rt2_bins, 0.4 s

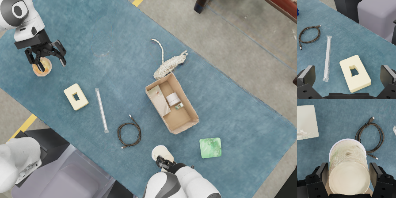R 405 -252 225, -4 40 -92, -26 88 40, 54. L 405 325 231, -40 -68 -62, -77 61 -18, 85. Camera 489 -91 1307, 5 4 -100, 64 -77 0

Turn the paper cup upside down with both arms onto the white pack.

0 118 113 118 93 125 136 94 121 163 102 152 116 103 1
